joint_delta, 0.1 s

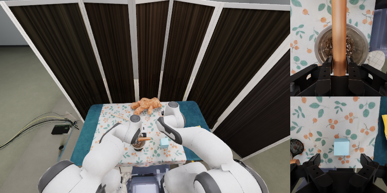R joints 15 -30 -8 -157 -5 127 -35, 354 -204 240, -1 0 -100, 2 -100 0, 85. L joints -6 -27 -32 -161 -17 137 20, 296 53 185, 2 3 -100, -100 -5 -2, 25. Camera -120 -7 1131, 70 -2 -71, -2 -100 1

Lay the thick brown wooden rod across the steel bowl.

R500500500500500500500501 L500545495502490538497476
